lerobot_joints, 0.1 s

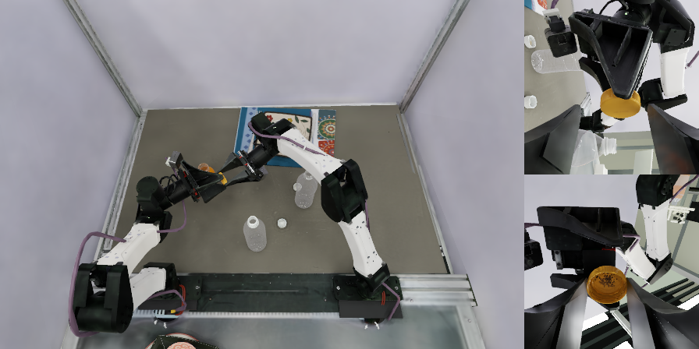R joints 38 129 118 -64 -66 98, 272 115 231, -48 79 -39, -82 -56 -13, 39. L joints -3 63 21 42 54 -84, 261 136 229, 55 -83 0, -9 -6 99, 71. Camera -141 -25 964, 50 4 -87, 1 -100 -4
{"right_j1.pos": 37.9, "right_j2.pos": 129.1, "right_j3.pos": 117.7, "right_j4.pos": -64.0, "right_j5.pos": -65.8, "right_j6.pos": 97.6, "right_grip.pos": 45, "left_j1.pos": -2.6, "left_j2.pos": 62.8, "left_j3.pos": 20.5, "left_j4.pos": 42.1, "left_j5.pos": 53.9, "left_j6.pos": -83.6, "left_grip.pos": 81}

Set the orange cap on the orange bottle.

{"right_j1.pos": 37.9, "right_j2.pos": 129.1, "right_j3.pos": 117.7, "right_j4.pos": -64.1, "right_j5.pos": -65.8, "right_j6.pos": 97.6, "right_grip.pos": 38, "left_j1.pos": -2.9, "left_j2.pos": 63.2, "left_j3.pos": 22.3, "left_j4.pos": 42.6, "left_j5.pos": 53.0, "left_j6.pos": -83.4, "left_grip.pos": 81}
